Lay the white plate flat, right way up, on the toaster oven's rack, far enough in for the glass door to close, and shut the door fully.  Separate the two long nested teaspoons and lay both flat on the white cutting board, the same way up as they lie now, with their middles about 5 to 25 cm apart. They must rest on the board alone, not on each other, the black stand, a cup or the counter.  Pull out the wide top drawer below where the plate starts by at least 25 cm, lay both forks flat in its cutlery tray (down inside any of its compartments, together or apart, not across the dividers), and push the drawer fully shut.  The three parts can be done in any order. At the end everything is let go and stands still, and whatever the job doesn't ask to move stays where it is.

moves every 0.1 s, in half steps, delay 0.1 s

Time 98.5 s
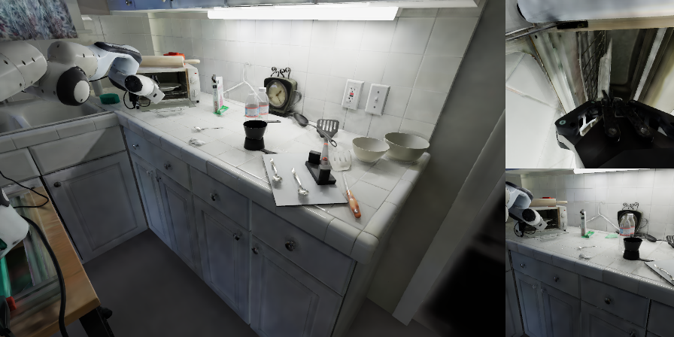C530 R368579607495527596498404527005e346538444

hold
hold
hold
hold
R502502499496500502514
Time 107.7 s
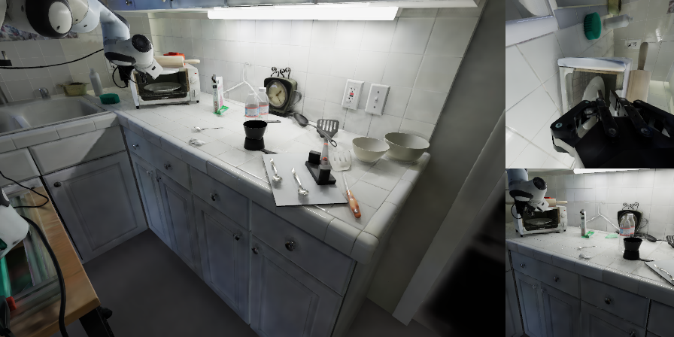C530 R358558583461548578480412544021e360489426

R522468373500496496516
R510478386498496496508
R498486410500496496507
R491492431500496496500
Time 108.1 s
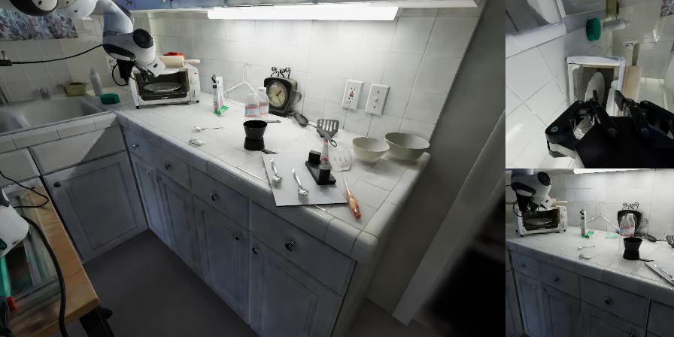C530 R365553569460548578481412544039e363478416

R487496451
R486498462
R487498469
R490496471
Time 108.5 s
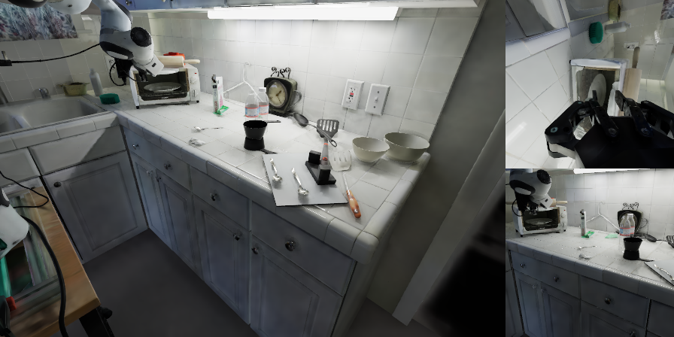C530 R365553566460549578480413545040e362475413

R492496475
R493494477
R496496482
R497498490
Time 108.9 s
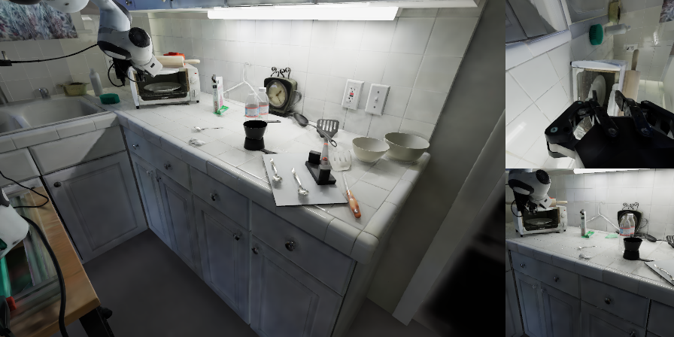C530 R364552563460548578479412544040e362474412

R498500496
hold
R502502504
R503502505
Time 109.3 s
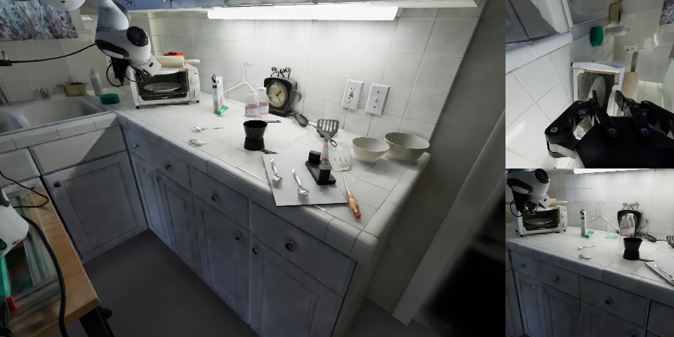C530 R363552562460549578478413544040e362473411

R503502505
R503502505
R501502506
R501502506
R501502506
R501502506
R501502506
R501502506
R501500506
R501500506
R503498505
R500498504
hold
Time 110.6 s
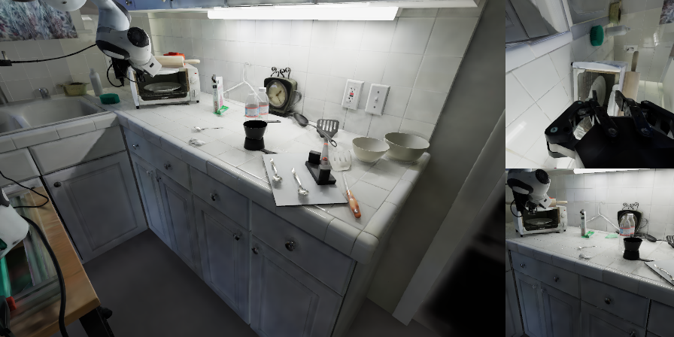C530 R364552562460548578478413543040e362473411

hold
hold
hold
hold
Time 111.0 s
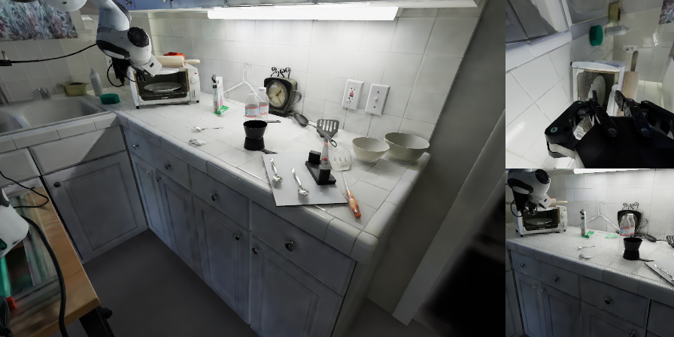C530 R364552562460548578478412543040e362474411

hold
hold
hold
hold
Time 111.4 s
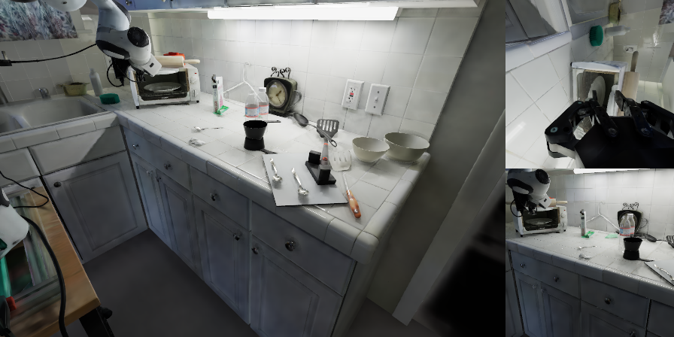C530 R363552562460548578478412543040e362474411

hold
hold
hold
hold
